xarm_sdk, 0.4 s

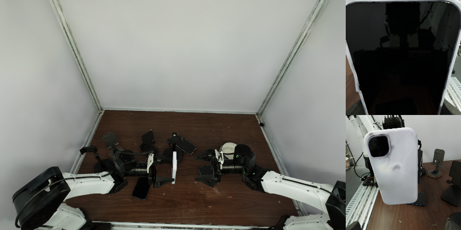R 200 -54 228, 1 99 -15, 100 -2 -9, 89. L 190 50 219, 2 -100 -3, -100 -2 1, 75. Camera -124 49 876, 69 0 -72, 3 -100 2
right.set_servo_cartesian([200.5, -53.8, 228.2, -150.1, -79.9, 59.3])
right.set_gripper_position(848)
left.set_servo_cartesian([190.5, 50.3, 219.2, 159.1, -88.0, -67.7])
left.set_gripper_position(720)

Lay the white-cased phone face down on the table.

right.set_servo_cartesian([190.0, -37.6, 250.2, -142.1, -87.6, 52.7])
left.set_servo_cartesian([190.2, 50.3, 219.5, 159.2, -88.0, -67.9])
left.set_gripper_position(545)
